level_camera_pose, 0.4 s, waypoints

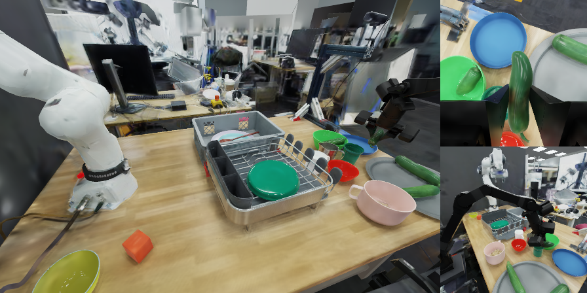R 651 374 636, 25 91 33, 65 9 -76, 23. Camera 519, 0 55 83, 100 0 0
R663593409525591533565509424023

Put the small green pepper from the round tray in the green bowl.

R641592438525578558590503457017
